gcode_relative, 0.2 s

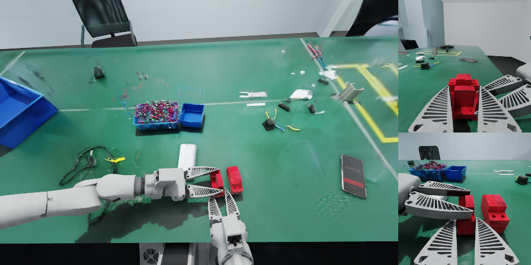R 424 -149 31, 85 15 -50, 18 -98 0, 41. L 462 -140 63, 17 -96 -24, -98 -18 2, 64. Camera 305 -114 630, 53 6 -85, 5 -100 -5

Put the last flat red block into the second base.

T1 G91 G1 X0.0 Y0.0 Z0.0 A0.0 B0.0 C0.0 S0.0
T2 G91 G1 X-1.2 Y-0.4 Z25.3 A0.1 B0.1 C0.1 S67.1
